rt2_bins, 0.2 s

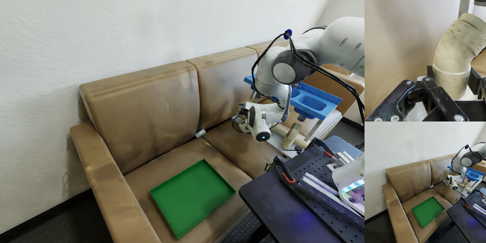R 627 -230 149, 80 -57 -20, -59 -81 -3, 49. Camera 29 642 820, 64 -40 -66, -47 -88 7

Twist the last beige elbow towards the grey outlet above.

0 128 128 128 128 128 128 232
